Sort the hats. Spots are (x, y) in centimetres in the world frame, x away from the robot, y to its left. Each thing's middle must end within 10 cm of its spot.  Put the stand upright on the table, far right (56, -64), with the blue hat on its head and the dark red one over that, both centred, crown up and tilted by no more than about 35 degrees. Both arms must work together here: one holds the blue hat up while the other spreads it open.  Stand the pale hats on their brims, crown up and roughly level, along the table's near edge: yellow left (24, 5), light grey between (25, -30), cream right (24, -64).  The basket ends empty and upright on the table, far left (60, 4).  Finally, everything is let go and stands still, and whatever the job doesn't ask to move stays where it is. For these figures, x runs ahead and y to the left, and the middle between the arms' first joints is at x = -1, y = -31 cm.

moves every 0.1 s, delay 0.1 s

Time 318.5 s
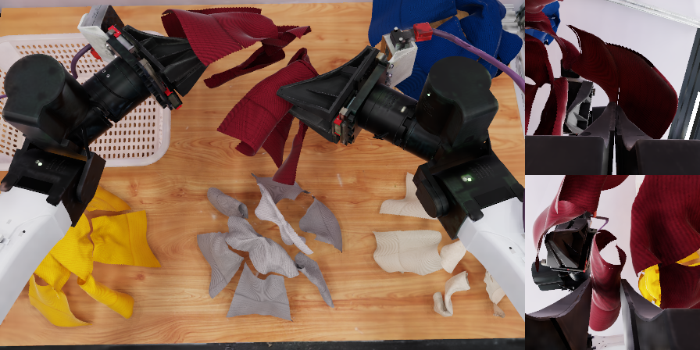C574 R507622316420519556518598493027 L485612324574498567481404519000

L468533464497496506500
L463533459496492511500
R500495501 L458530454494488516500
R499491501504500502490 L455534454490485521500
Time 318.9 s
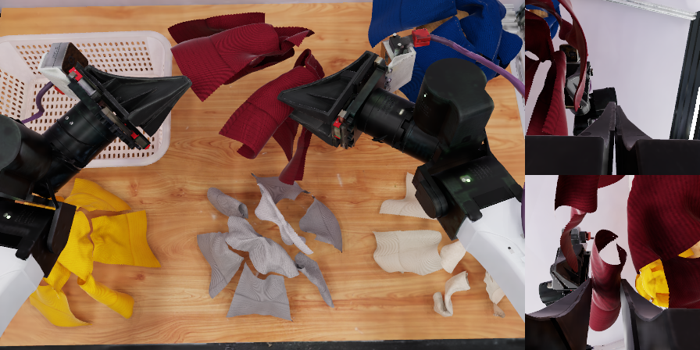C574 R508626316421523557520597488027 L475610310571494570482402510000

R498488500505499503490 L455548461484482523500
R498488500505499503490 L455565469477480525500
R498488500504499503490 L460578479472481523500
R498489499504499502490 L464583486470482521500
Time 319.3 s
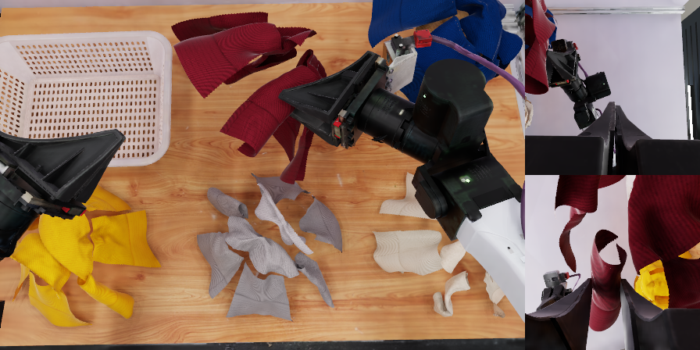C574 R508626317422523558520597489027 L461599289559493581495400495000

R499492499502499502490 L473582495470486518500
R499494499 L479577501471489515500
R500495499 L487570508474493511500
R499497498 L492563512476496508500
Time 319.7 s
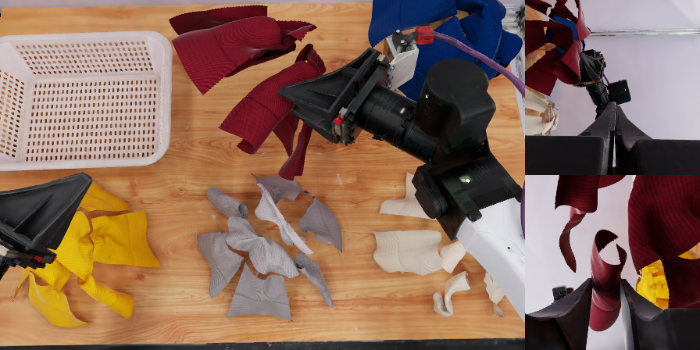C574 R508624317422520559519598492027 L454604281547504588506400501000

R499497498 L495556513479498506500
R499498498 L496551513481498505500
R500498499 L497548513482498504500
R500498499 L498547512482499504500
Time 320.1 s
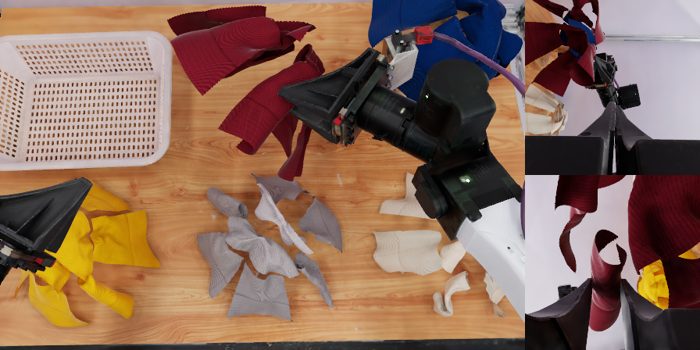C574 R508624317421520558519598492027 L452607281545509589509401506000

R500498500 L498544511483499503500
R500498500 L499539508485499502500
R500498500 L499528503489499501500
R500498500 L500514499495500501500
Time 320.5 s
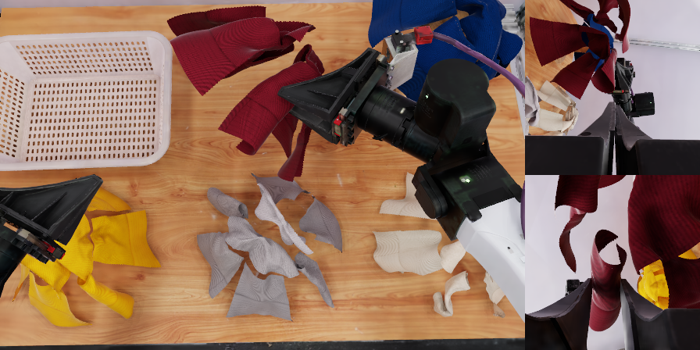C574 R508624317421520558519598491027 L452617284544522587511402519000

R500498500 L501502498
R501498500 L501498499
R501498500 L501497499
R500498500 L501497499
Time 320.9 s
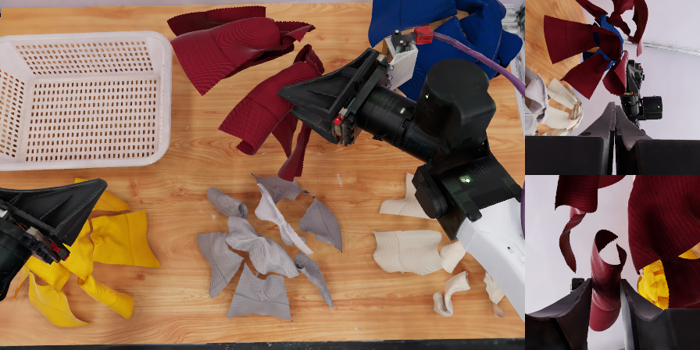C574 R508624317421520558519598491027 L452620284543526587512403523000

L501497500
R500498499 L501497500
L501497500
L501498500
L500498500
L500498500
L500498500
L500498500
L500498500
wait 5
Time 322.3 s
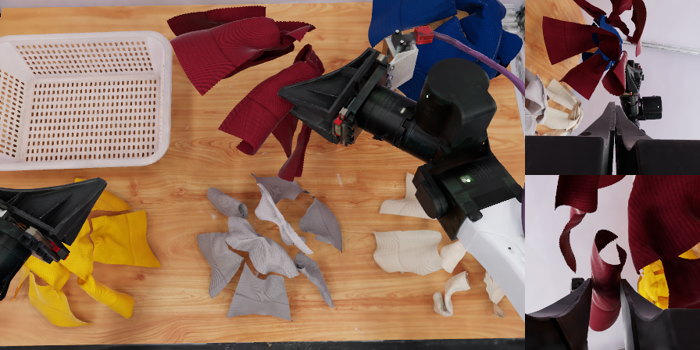C574 R508624316421520558519598491027 L452619284543525587512403522000

hold
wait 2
R503492493502500497490
R506483485504500494490
R512466471508500488490
